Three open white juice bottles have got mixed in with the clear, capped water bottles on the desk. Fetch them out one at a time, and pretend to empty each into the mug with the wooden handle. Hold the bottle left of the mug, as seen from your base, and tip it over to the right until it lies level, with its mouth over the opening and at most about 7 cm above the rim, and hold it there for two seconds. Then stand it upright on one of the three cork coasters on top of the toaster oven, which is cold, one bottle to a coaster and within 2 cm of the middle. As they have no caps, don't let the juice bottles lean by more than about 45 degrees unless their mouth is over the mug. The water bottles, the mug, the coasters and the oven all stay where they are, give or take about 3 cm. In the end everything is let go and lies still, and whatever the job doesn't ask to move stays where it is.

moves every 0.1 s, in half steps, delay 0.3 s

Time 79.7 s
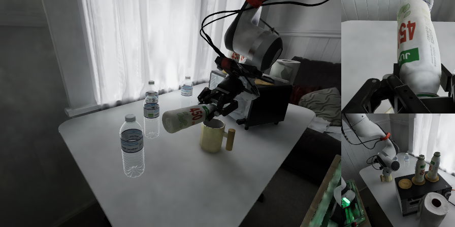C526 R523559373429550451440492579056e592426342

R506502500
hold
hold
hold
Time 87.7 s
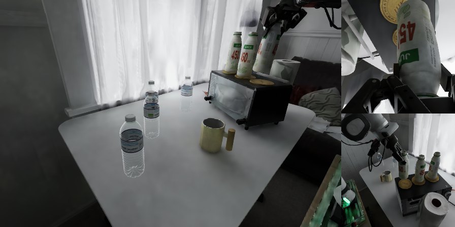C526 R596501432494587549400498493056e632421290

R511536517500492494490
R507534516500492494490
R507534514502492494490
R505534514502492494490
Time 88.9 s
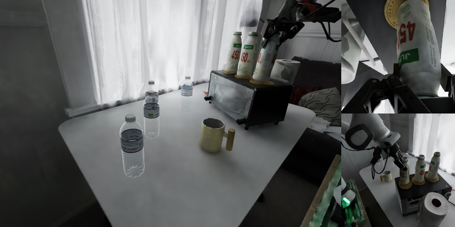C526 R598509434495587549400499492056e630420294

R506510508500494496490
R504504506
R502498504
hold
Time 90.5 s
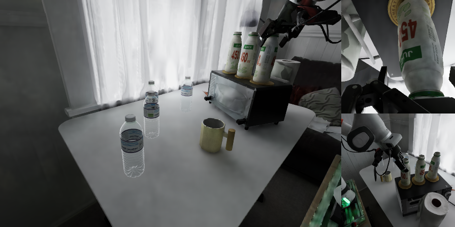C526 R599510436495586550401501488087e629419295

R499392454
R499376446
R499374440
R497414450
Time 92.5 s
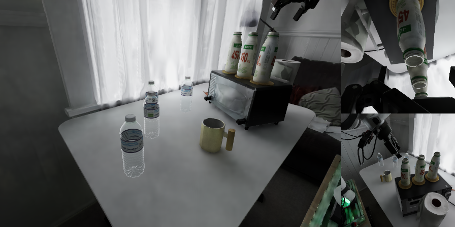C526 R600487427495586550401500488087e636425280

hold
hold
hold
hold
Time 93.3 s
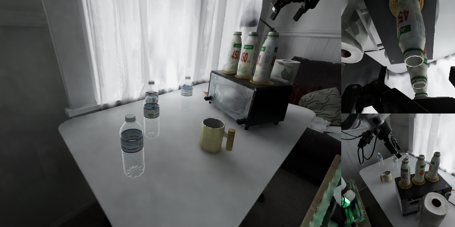C526 R600487427495586550401500488087e636425280

hold
hold
hold
hold
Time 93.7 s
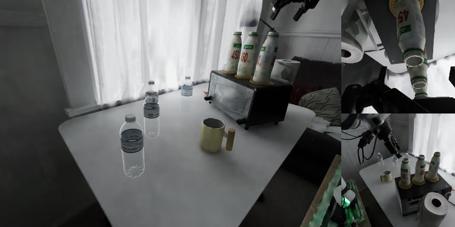C526 R600487427495586550401500488087e636425280

done
